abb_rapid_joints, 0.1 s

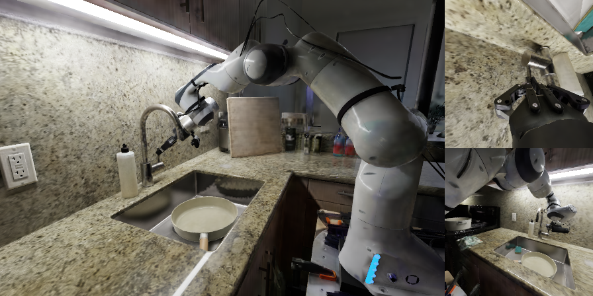R joints -18 45 -3 -79 69 137 -95, 822 -180 131, 64 41 -65, -50 86 6, 12. Camera 122 563 384, 43 -87 -23, -90 -44 -1
MoveAbsJ [-17.6,44.9,-2.6,-78.7,69.2,136.6,-94.9], vmax, fine, tool0;
g_MoveTo 12.0;

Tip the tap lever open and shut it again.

MoveAbsJ [-18.9,45.9,-1.9,-77.5,70.2,135.2,-94.6], vmax, fine, tool0;
g_MoveTo 0.2;
